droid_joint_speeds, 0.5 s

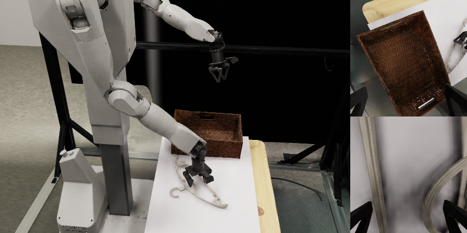R joints -11 3 3 38 -65 -23 -44, 451 -163 18, 1 0 -100, -80 -60 -1, 84. L joints 27 55 -51 -93 74 53 -2, 548 248 376, 21 -38 -90, -41 -87 27, 89. Torso joints -30. Base. Camera 463 -1437 1277, -8 82 -56, 100 9 0

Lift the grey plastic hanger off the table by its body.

[-0.06, -0.04, 0.10, -0.11, -0.11, 0.04, 0.01, 0.23, 0.00, 0.00, 0.00, 0.00, 0.00, 0.00, 0.00, 0.01, 0.000, 0.000, 0.000, 0.000]
